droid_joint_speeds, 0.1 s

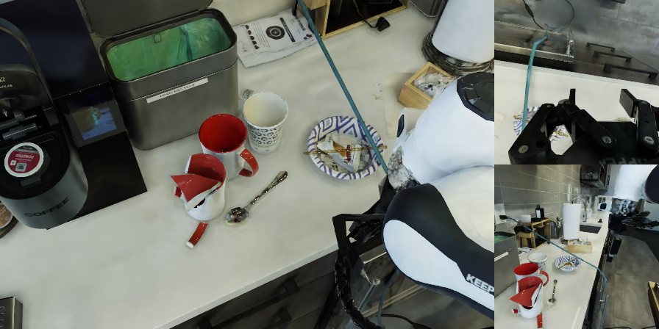R joints 5 -34 -3 -158 1 131 -14, 374 18 162, 10 6 -99, -24 97 3, 66. Camera 144 327 869, 49 -19 -85, -37 -93 0

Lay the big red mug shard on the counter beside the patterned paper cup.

[0.23, 0.34, 0.11, 0.32, -0.08, -0.05, -0.32, 0.66]
